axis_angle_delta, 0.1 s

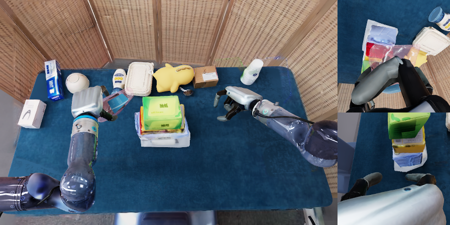R 476 -189 273, -22 60 -77, 97 8 -21, 43, tips 1 91 123, -5 128 145, -20 74 102, -28 70 78, -43 71 65. L 481 176 300, 27 -46 -85, 91 41 7, 71, tips 5 80 133, 17 145 145, 28 80 100, 37 74 77, 49 74 66. Camera 229 -12 854, 39 -1 -92, 0 -100 1

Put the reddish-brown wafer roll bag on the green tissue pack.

right gripper: 4.2; thumb: 0.0 0.0 0.0
left position: 0.1 -5.2 2.1; rotation: -0.01 0.19 -0.98 5.6; gripper: 2.6; thumb: 0.0 0.0 0.0
